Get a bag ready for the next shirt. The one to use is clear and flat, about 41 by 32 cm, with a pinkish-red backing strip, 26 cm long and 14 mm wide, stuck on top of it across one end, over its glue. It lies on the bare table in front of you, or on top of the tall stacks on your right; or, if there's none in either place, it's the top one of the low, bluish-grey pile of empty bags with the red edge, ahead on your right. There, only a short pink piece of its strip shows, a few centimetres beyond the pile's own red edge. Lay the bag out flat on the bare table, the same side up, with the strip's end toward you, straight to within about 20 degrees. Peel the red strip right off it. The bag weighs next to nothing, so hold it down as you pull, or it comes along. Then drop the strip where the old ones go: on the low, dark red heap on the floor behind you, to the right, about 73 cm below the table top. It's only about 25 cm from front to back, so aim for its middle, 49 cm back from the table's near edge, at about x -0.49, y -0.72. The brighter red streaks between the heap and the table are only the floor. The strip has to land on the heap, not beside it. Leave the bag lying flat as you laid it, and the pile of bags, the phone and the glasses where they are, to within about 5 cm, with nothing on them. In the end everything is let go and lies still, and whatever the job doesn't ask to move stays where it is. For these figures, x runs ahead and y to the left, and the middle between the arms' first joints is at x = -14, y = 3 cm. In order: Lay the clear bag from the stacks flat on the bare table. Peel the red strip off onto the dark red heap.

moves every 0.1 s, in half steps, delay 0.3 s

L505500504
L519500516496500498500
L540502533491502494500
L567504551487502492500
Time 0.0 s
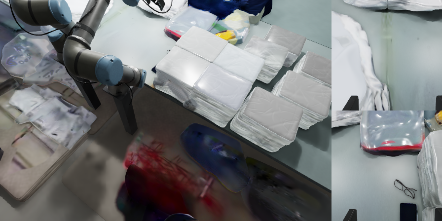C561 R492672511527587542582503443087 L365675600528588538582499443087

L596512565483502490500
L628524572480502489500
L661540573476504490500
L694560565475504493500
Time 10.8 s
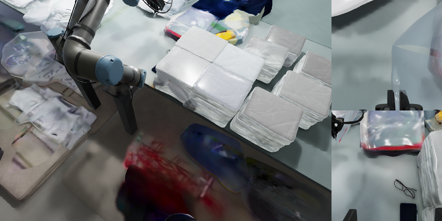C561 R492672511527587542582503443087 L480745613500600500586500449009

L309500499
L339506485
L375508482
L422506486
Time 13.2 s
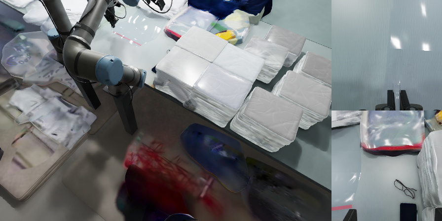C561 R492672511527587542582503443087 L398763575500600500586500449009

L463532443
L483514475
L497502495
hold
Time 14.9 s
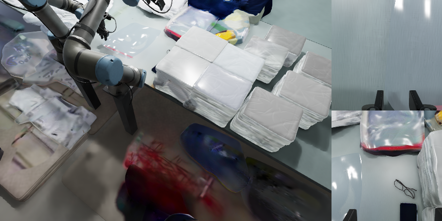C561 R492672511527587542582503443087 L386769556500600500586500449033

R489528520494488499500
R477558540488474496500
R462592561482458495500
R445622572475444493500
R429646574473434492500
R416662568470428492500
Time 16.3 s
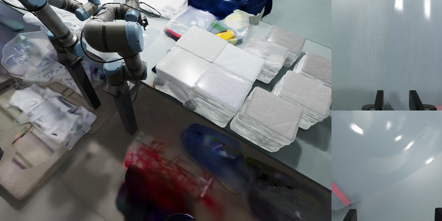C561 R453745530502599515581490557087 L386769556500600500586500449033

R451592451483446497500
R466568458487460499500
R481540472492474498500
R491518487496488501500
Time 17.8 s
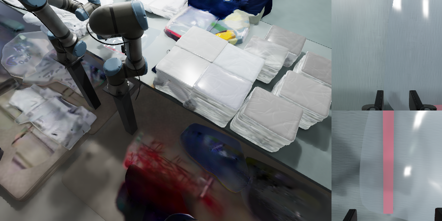C561 R440769518500600500545500589087 L387769556501600499582498443033

L529502485498548487500
L529502482497554485500
L531502481500558486500
L532502480501560484500
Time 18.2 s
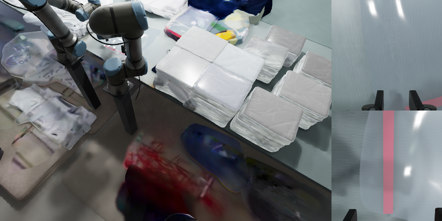C561 R440769518500600500545500589087 L391770554507600497567493426033

L534502479502564482500
L534500479502564482500
L533500477503564483500
L531498478505562482500
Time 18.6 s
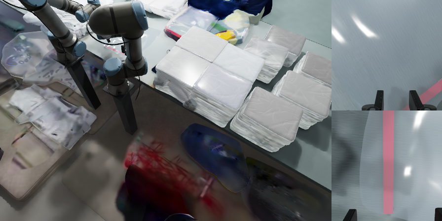C561 R440769518500600500545500589087 L397769550515599493534489407033

L531498478506560481500
L529498482506556481500
L526498482507552483500
L522498482507548485500
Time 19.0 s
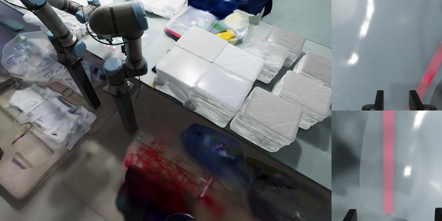C561 R440769518500600500545500589087 L403769547523597488494490401033

L519496485507540485500
L515498487506532488500
L510498490504524492500
L507500493504514495500
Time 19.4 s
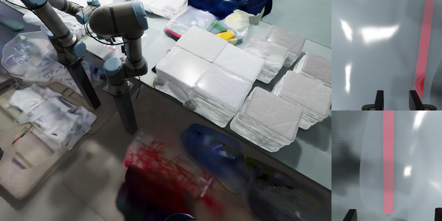C561 R440769518500600500545500589087 L407768544528595485463496407033

L502500496501506497500
hold
hold
hold
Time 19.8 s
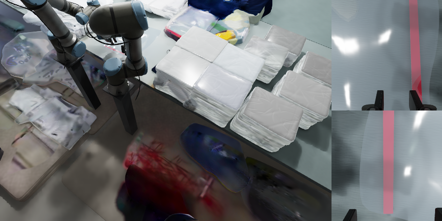C561 R440769518500600500545500589087 L409768543530594484453500412033

hold
R499506498500502500481 L500508500500500500466
R498510497500502500481 L500516500500500500466
R498514497500502500481 L501520502500500500469
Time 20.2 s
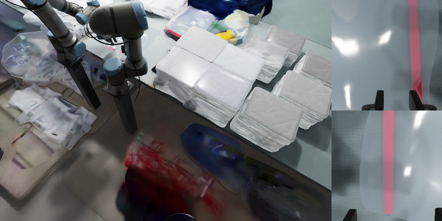C561 R440769518500600500545500589087 L409768543530594484453500412033

R496512498 L500518500500500500486
R497510499 L500512500
R496508498500500500481 L500510500
R497508499500500500481 L500510500
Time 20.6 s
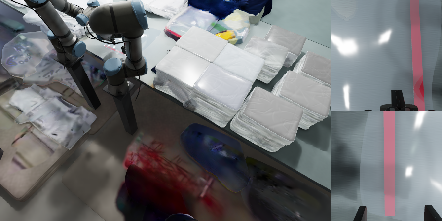C561 R440771518500600500546500589068 L409771543531594484453500412000

R498508497500500500481 L500512500
R499508498 L500512500
R499508498 L500512500
R497508499 L500510500
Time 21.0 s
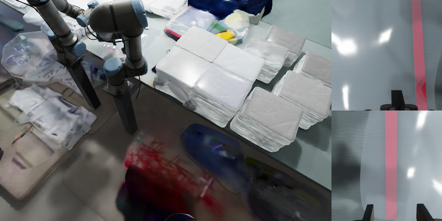C561 R440772518500600500546500589049 L409773543531594484453500412000

R497506499 L500510500
R497504499 L500506500
R497504499500502500481 L500504500
R497506499500502500481
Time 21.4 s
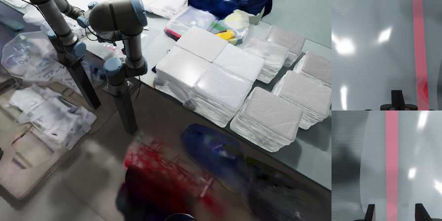C561 R440773517500600500546500589049 L409774543531594484453500412000

R499506498500502500481
R499506498
R499504498
R497506499
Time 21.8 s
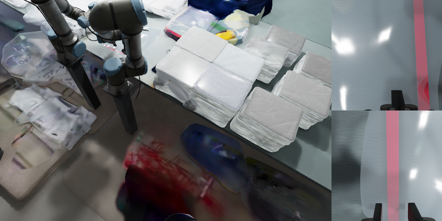C561 R439774517500600500547500588030 L409775543531594484453500412000

R497504499
R497506499
R499504498
R499506498
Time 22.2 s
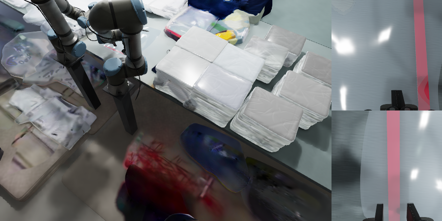C561 R439775517500600500547500588030 L409775543531594484453500412000

R499504498
hold
hold
hold
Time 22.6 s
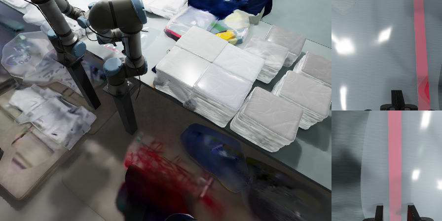C561 R439776517500600500547500588030 L409775543531594484453500412000

hold
hold
hold
hold
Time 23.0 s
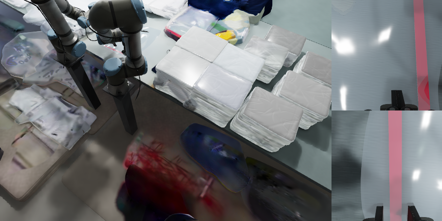C561 R439776517500600500547500588030 L409775543531594484453500412000

R498502501 L500502500
R499504503
R501504502500500500470
R502502499500500500470
R502500499500500500471
R501496494499500498486
R500500500500500500488
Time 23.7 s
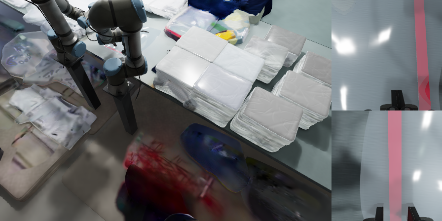C561 R439777517500600500547500588014 L409775543531594484453500412000

R501494497500500500488
R501498502500500500488
hold
hold
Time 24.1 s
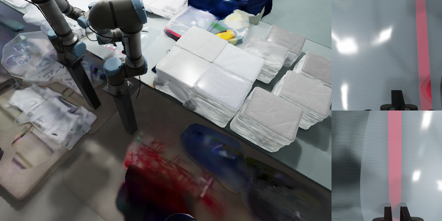C561 R439776516500600500547500588012 L409775543531594484453500412000

hold
hold
hold
hold
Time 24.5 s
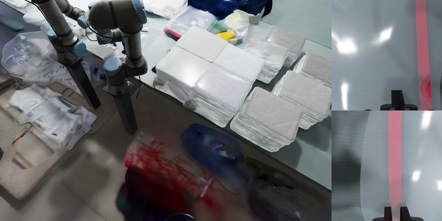C561 R439776516500600500547500588012 L409775543531594484453500412000

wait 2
R500488500
R498476501
R498472501
R497472502
R498470501
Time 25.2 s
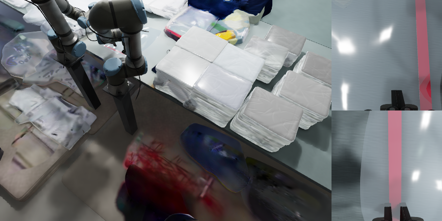C561 R439774516500600500547500588012 L409775543531594484453500412000

R497472502
R498484501
R498496501
hold
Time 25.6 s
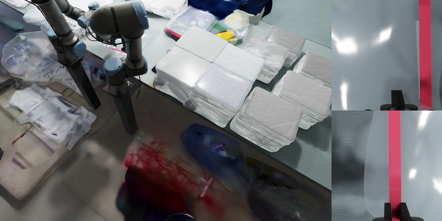C561 R439769517500600500547500588012 L409775543531594484453500412000

hold
hold
hold
hold
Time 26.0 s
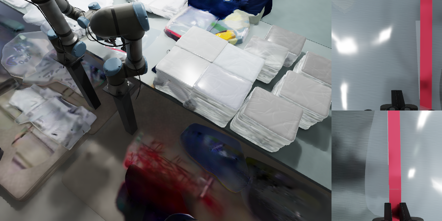C561 R439768517500600500547500588012 L409775543531594484453500412000

hold
R501494502
R504476509
R510446522
R519414531
R526388531
R534364525
R541344513
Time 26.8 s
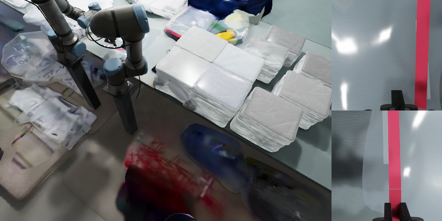C561 R440761520500600499547500588012 L409775543531594484453500412000

R548328499
R550324477
R552324459
R550336443
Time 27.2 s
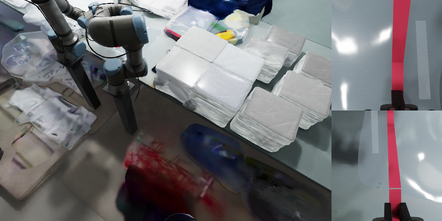C561 R447734523500600499547500588012 L409775543531594484453500412000

R545352435
R535378434
R526406443
R517442461
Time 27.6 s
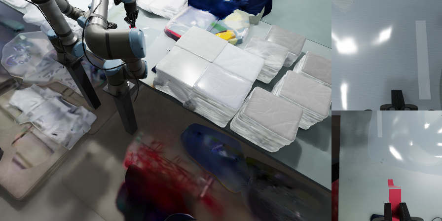C561 R456704514500600500547500588012 L409775543531594484453500412000

R507474483
R501494494
hold
hold
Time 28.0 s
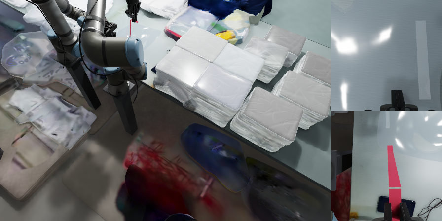C561 R459692506500600500547500588012 L409775543531594484453500412000

hold
R504498499
R513494498
R529486497
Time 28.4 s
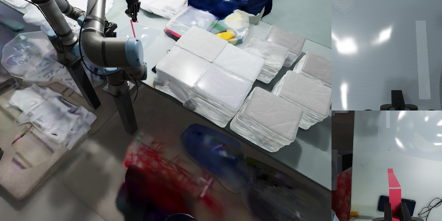C561 R459692506500600500547500588012 L409775543531594484453500412000

R544478494
R559472491
R573466486
R587462478
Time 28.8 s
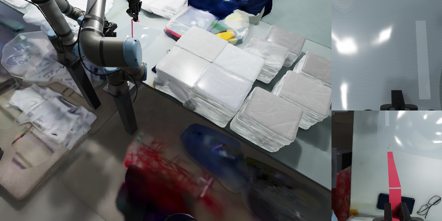C561 R463690506500600500547500588012 L409775543531594484453500412000

R599456468501500502490
R610454455
R618450442
R624450426
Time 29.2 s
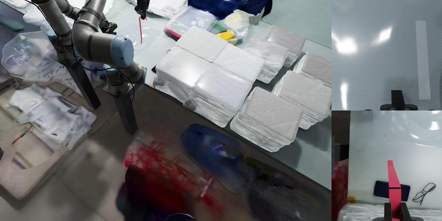C561 R478683502500600500547500588012 L409775543531594484453500412000

R627448409
R629448391501502502490
R626448373
R620450353
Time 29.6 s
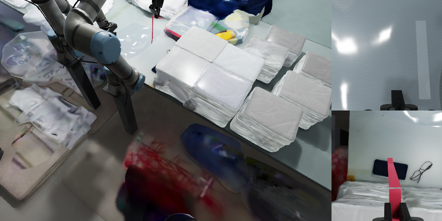C561 R499674490499600500547500588012 L409775543531594484453500412000

R608452337
R597454321
R581456308
R563460296501500497490
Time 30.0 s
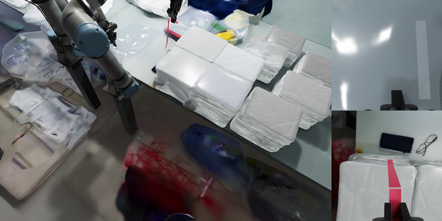C561 R521664465499600501548500588012 L409775543531594484453500412000

R542462291
R524466289
R506468291
R488474297498502501490
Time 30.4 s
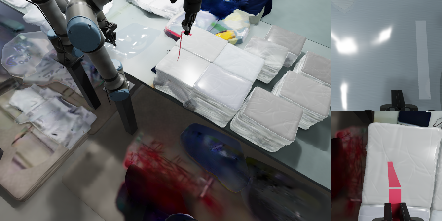C561 R533657429500600501548499588012 L409775543531594484453500412000

R471478308
R460480323
R451484339
R449486360
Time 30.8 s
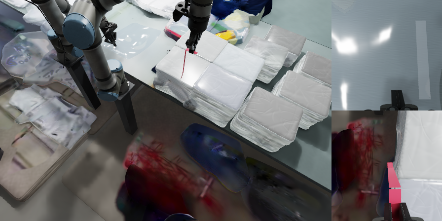C561 R532651392500600501549500587012 L409775543531594484453500412000

R449490382
R456492409
R466494434
R479496459
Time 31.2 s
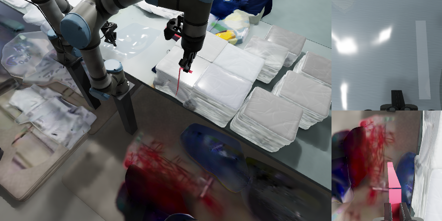C561 R523649366500600500549500587012 L409775543531594484453500412000

R491498480
R497500495
hold
hold
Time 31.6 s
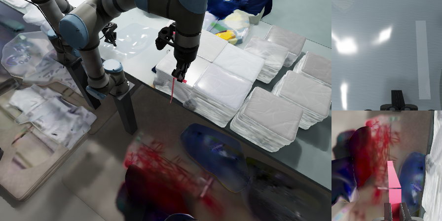C561 R519648357500600500549500587012 L409775543531594484453500412000

hold
R505506497
R517520483
R538542464
R558570443
R572594425
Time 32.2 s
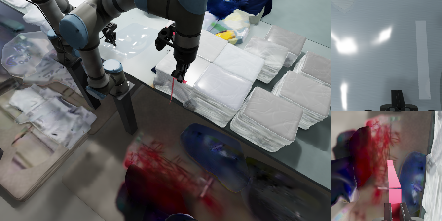C561 R520648356500600500549500587012 L409775543531594484453500412000

R583620406
R587646391
R587674376
R580700369
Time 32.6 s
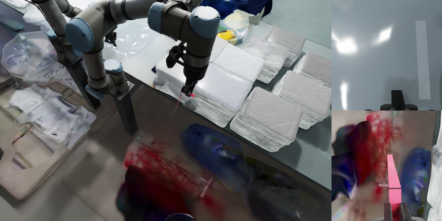C561 R531663344500600500549500587012 L409775543531594484453500412000

R568726363
R552750361
R532772363
R513680413
